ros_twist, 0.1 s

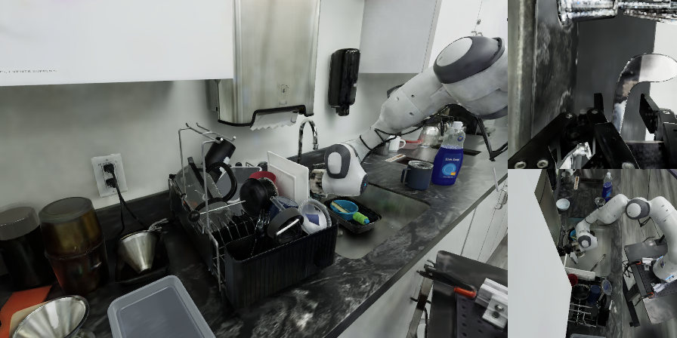R 747 -297 216, 98 -3 -18, 18 1 98, 40. Camera 244 552 622, 55 -76 -35, -81 -58 -1

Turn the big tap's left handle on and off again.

twist: {linear: {x: 0.005, y: -0.001, z: -0.005}, angular: {x: 0.00, y: 0.00, z: 0.00}}
gripper: {position: 0.040}
